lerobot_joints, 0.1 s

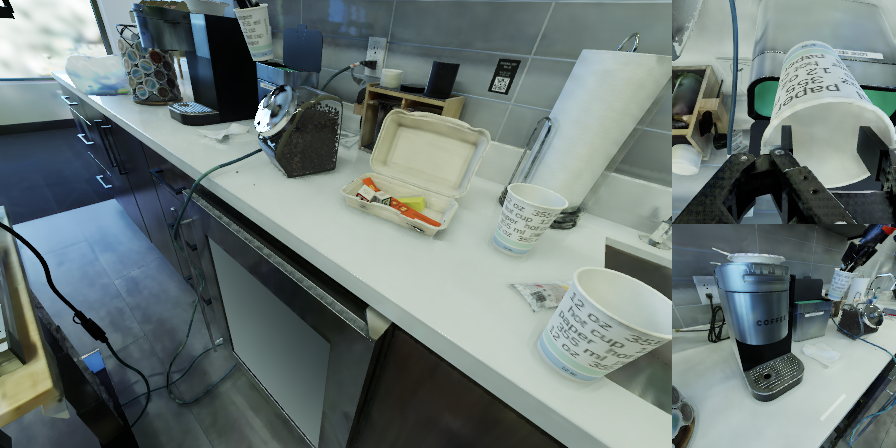R joints -18 3 26 -107 -16 143 20, 706 77 343, 57 -4 -82, 6 100 -1, 53. Camera 206 -686 302, 64 53 -56, 68 -73 9
{"j1.pos": -17.7, "j2.pos": 2.7, "j3.pos": 26.3, "j4.pos": -107.1, "j5.pos": -15.6, "j6.pos": 143.1, "j7.pos": 20.0, "grip.pos": 60}

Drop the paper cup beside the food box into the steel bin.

{"j1.pos": -15.1, "j2.pos": 6.1, "j3.pos": 26.7, "j4.pos": -101.9, "j5.pos": -23.1, "j6.pos": 141.3, "j7.pos": 30.2, "grip.pos": 60}
